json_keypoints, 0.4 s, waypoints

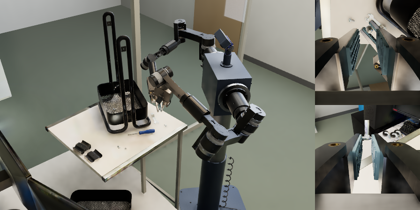R 365 11 159, -6 86 -50, 100 7 1, 11. L 360 50 213, 3 -50 -87, 78 -53 33, 20. Camera 539 1559 1251, -9 -82 -56, -99 10 0
{"right": {"points": [371.8, -92.2, 219.3, 349.7, 10.4, 159.1, 380.5, 12.5, 159.3]}, "left": {"points": [356.6, 109.6, 317.2, 375.5, 39.0, 220.0, 344.2, 60.1, 206.8]}}

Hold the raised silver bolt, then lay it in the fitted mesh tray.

{"right": {"points": [371.2, -122.8, 253.0, 362.6, -22.2, 187.3, 382.6, -22.5, 187.3]}, "left": {"points": [356.7, 109.8, 318.1, 376.9, 39.0, 221.2, 344.6, 60.7, 207.4]}}
